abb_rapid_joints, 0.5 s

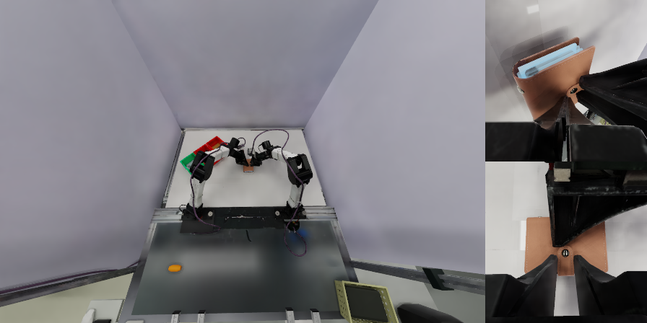R joints 19 112 73 -27 -50 -61, 354 -59 64, -1 81 -59, 100 3 2, 19. L joints -30 126 90 -28 38 -41, 352 -31 54, 0 -71 -71, 5 -71 71, 0. Camera -162 13 954, 51 -1 -86, -1 -100 0
T_ROB_R: MoveAbsJ [19.3,111.6,73.1,-27.5,-49.7,-61.0], vmax, fine, tool0;
T_ROB_R: g_MoveTo 19.2;
T_ROB_L: MoveAbsJ [-29.7,125.5,89.5,-27.6,37.9,-41.3], vmax, fine, tool0;
T_ROB_L: g_MoveTo 0.0;

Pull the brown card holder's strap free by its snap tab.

T_ROB_R: MoveAbsJ [25.0,115.1,79.8,-37.7,-35.3,-61.1], vmax, fine, tool0;
T_ROB_R: g_MoveTo 0.0;
T_ROB_L: MoveAbsJ [-29.7,124.7,87.0,-26.6,36.6,-40.1], vmax, fine, tool0;
